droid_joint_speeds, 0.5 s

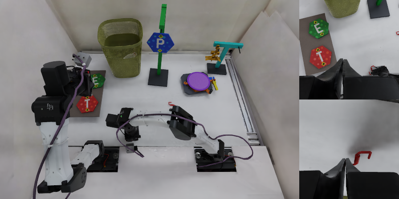R joints 77 136 116 -74 3 -109, 143 127 26, 1 -9 -100, -11 99 -9, 3. L joints 1 53 91 -67 14 8, 215 276 375, 84 -22 -50, -25 -97 0, 0. Camera -190 44 943, 50 -1 -87, -1 -100 0

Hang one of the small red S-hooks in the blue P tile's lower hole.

[-0.25, -0.63, -0.67, 0.53, -0.25, -0.04, 1.00, 0.00, 0.00, 0.00, 0.00, 0.00, 0.00, 1.00]
